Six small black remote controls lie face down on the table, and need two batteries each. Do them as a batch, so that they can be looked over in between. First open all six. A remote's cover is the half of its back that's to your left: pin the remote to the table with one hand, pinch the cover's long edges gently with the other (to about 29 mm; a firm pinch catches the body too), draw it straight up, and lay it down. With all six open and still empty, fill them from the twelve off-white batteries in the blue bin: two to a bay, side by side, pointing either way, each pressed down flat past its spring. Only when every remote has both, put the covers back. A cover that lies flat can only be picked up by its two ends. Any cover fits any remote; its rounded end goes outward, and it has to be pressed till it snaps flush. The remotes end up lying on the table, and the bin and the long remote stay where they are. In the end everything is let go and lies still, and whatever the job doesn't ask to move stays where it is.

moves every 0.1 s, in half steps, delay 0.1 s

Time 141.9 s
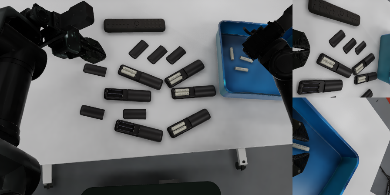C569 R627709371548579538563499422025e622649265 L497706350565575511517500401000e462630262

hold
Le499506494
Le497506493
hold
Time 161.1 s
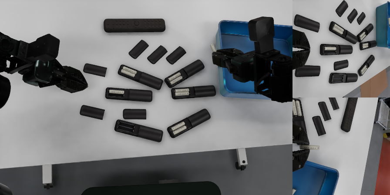C569 R573695351470576557588498548010e650640261 L487706326573569498497499400000e452633250

R370512449500440490504
R376514450500442488500
R374514450500440490490
R374514450500440490490
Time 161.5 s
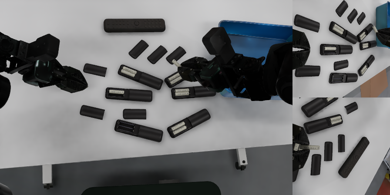C569 R550698341456579542563495577010e642637270 L487706326573569498497499400000e452633250

R378516453502442488504
R374516452502440488500
R386520454500444488490
R393524459502448488490
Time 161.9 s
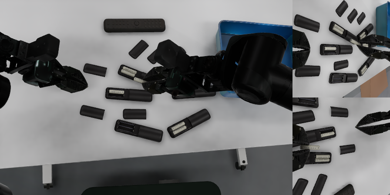C569 R524702329448583520525493597010e627629281 L487706326573569498497499400000e452633250

R429530475502460490504
R463536488501470492500
R493524505501488496490e480500501
R499508504
